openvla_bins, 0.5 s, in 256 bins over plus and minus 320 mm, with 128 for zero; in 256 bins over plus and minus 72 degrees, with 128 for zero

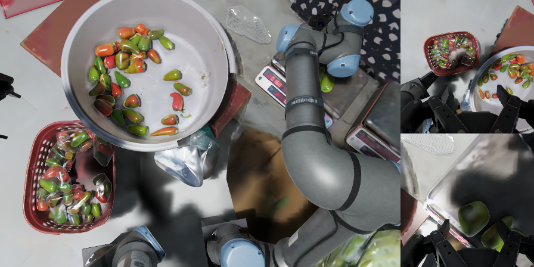R 386 -260 1038, -9 18 98, 99 -7 11, 85. L -420 -38 622, -7 15 99, 20 -97 16, 88. Camera 1290, 9 -18 -98

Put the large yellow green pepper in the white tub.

128 129 136 128 128 127 234 128 128 128 128 128 128 254
